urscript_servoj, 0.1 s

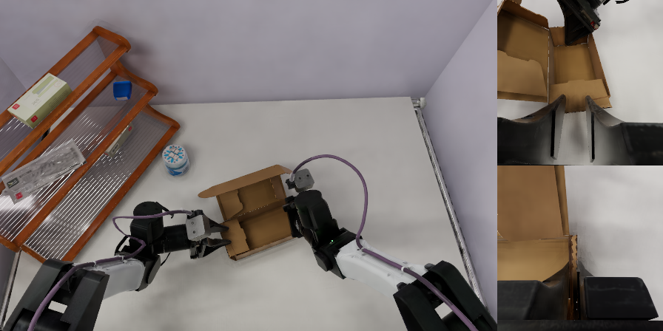R joints 28 102 46 14 8 7, 377 -126 24, 72 22 -66, 30 -95 1, 8. L joints -19 107 37 48 59 20, 317 48 67, 18 -97 -18, -98 -18 0, 30. Camera 58 13 918, 46 -3 -89, -4 -100 1
servoj([0.4929, 1.7774, 0.8024, 0.2368, 0.1457, 0.1141]) # right
rq_move(233) # right
servoj([-0.3233, 1.8758, 0.6386, 0.8453, 1.0309, 0.3500]) # left
rq_move(168) # left

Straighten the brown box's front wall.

servoj([0.4938, 1.7811, 0.8021, 0.2528, 0.1407, 0.1042]) # right
rq_move(248) # right
servoj([-0.3361, 1.8755, 0.6581, 0.8224, 1.0078, 0.3508]) # left
rq_move(167) # left
